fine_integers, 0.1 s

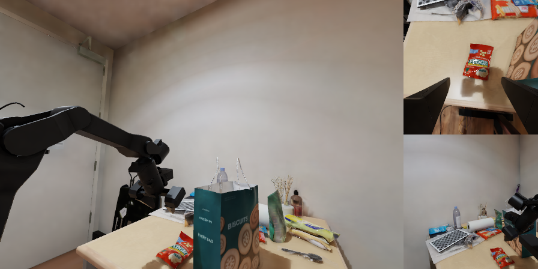R 441 32 190, 56 1 -83, -3 -100 -3, 77. Camera -38 -298 387, 92 37 10, 37 -93 3
44101,3214,18985,-29844,669,-9058,7735

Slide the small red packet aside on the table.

48592,2752,14576,-30365,2007,-7450,7480
